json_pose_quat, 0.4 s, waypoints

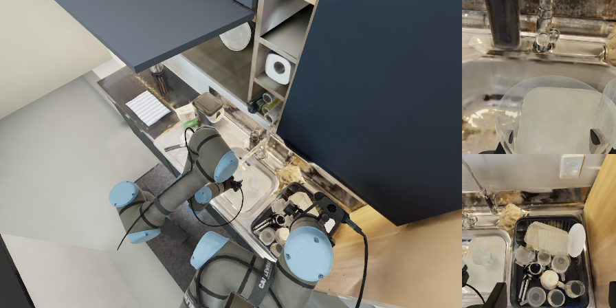R 373 -321 639, 51 1 -86, -1 -100 -1, 88. L 483 67 91, 80 -1 -60, 5 -100 8, 70. Camera 114 -256 1300, 33 33 -88, 71 -70 0
{"right": {"position": [0.373, -0.321, 0.639], "rotation": [0.006, -0.965, 0.005, -0.263], "gripper": 0.088}, "left": {"position": [0.483, 0.067, 0.091], "rotation": [0.027, 0.894, 0.039, 0.447], "gripper": 0.070}}

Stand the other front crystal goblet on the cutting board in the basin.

{"left": {"position": [0.488, 0.054, 0.073], "rotation": [0.065, 0.852, -0.104, 0.510], "gripper": 0.029}}
